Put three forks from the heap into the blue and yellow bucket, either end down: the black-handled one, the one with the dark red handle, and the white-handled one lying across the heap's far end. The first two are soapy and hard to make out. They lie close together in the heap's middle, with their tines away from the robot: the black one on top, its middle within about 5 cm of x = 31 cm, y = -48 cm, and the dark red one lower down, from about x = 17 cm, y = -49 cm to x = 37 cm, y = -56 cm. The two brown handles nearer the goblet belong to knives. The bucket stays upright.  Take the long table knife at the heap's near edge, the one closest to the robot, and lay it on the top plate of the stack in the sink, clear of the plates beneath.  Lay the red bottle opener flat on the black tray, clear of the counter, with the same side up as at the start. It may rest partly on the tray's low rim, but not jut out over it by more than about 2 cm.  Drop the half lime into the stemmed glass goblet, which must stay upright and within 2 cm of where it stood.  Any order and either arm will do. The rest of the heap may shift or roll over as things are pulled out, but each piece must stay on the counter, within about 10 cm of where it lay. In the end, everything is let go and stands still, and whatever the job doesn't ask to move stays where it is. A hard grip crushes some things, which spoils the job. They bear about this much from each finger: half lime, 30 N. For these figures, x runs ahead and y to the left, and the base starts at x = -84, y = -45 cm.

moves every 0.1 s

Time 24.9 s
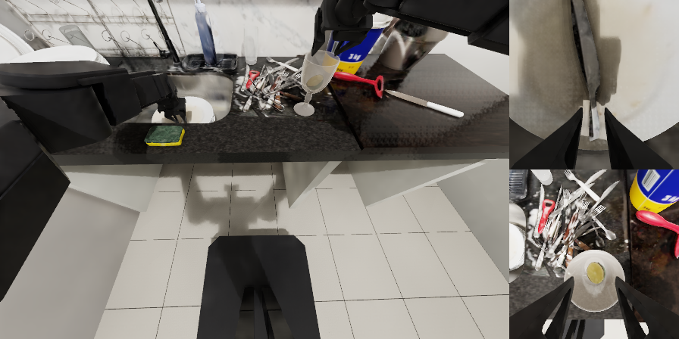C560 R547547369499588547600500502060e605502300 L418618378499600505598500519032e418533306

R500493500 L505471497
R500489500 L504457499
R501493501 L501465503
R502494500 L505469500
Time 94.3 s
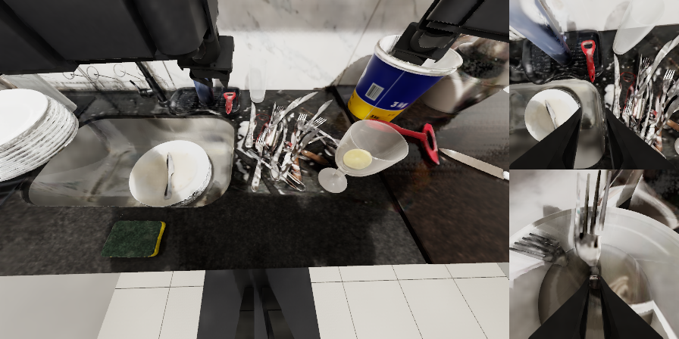C561 R613555370536582544577500437014e622500285 L479553342503590543600500491035e412503302

R497513500500500501518
R497513497498500501518
R497507499499499501513
R497505499
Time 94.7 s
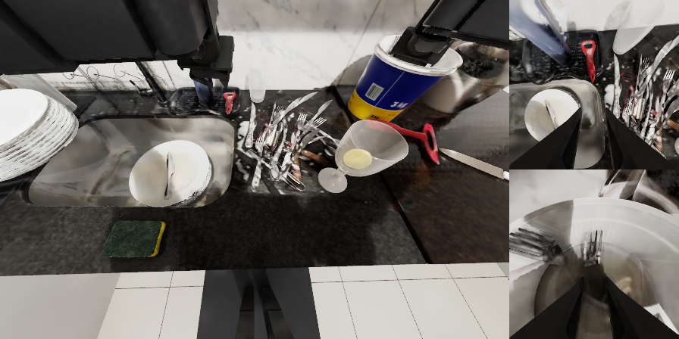C561 R613557369536582544577500436031e623502285 L479553342503590543600500491035e412503302

R497505499
R497505499
R497505499
R495483496
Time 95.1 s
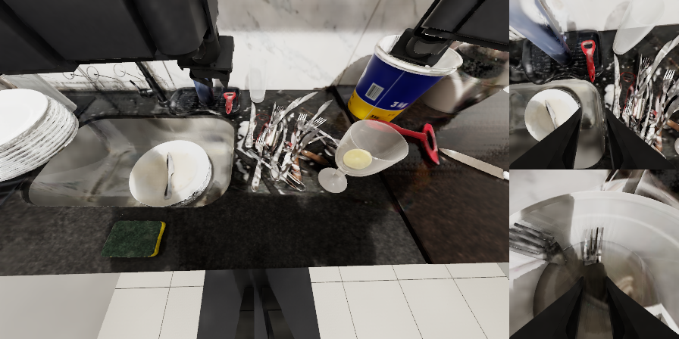C561 R612558369535584542577500437031e623501285 L479553342503590543600500491035e412503302

R494459494
R490439494499499501500
R486435492497500503500
R481444488492500506500
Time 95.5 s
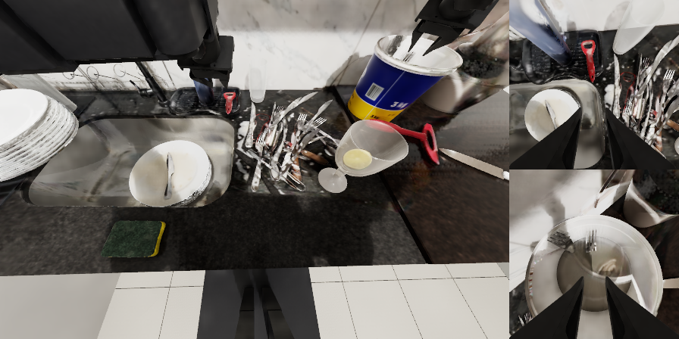C561 R608540362528589535577501436031e621488281 L479553342503590543600500491035e412503302

R473449488489499508500
R485464497496500503500
R499481504
R502497502
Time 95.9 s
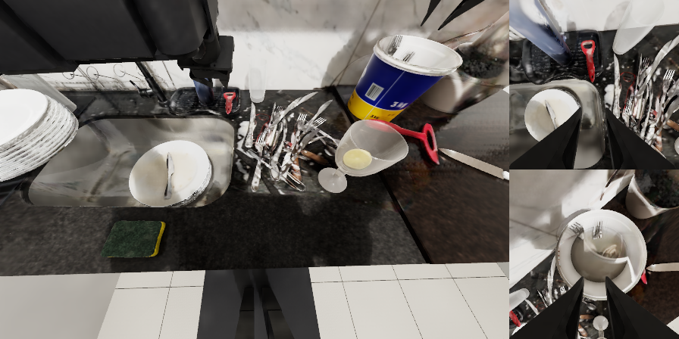C561 R602528360522593530578502437031e617478280 L479553342503590543600500491035e412503302

R502500501
R502500502
R502500502
R502500501
hold
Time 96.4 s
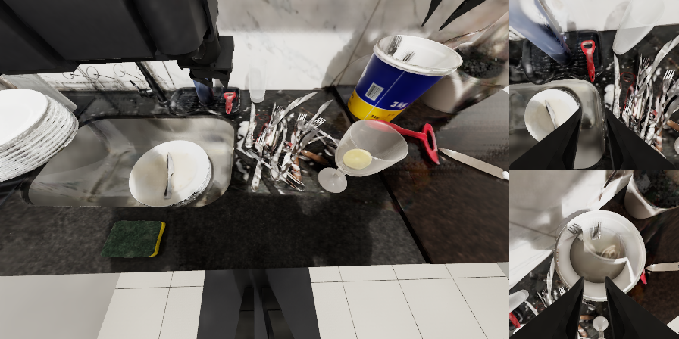C561 R603529360523593529577501436031e617478280 L479553342503590543600500491035e412503302

hold
hold
hold
hold
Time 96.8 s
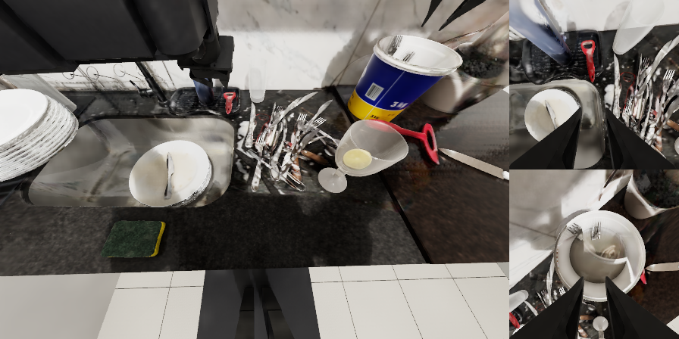C561 R603529360523593529577501436031e617478280 L479553342503590543600500491035e412503302

hold
hold
hold
hold
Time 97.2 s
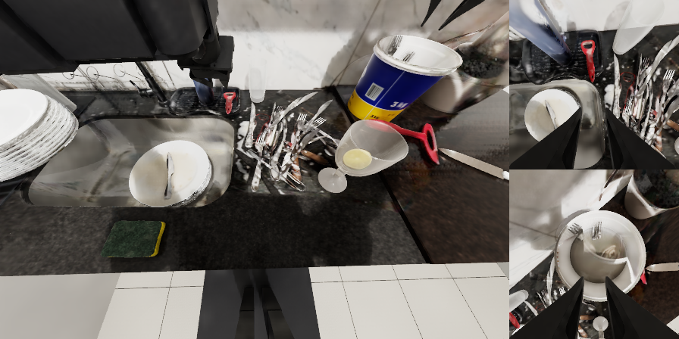C561 R602529360523593529577501436031e616478280 L479553342503590543600500491035e412503302

hold
hold
hold
hold
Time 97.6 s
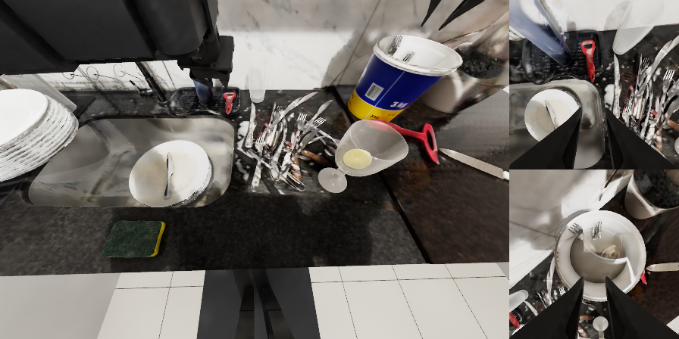C561 R602529360523593529577501436031e616478280 L479553342503590543600500491035e412503302

done
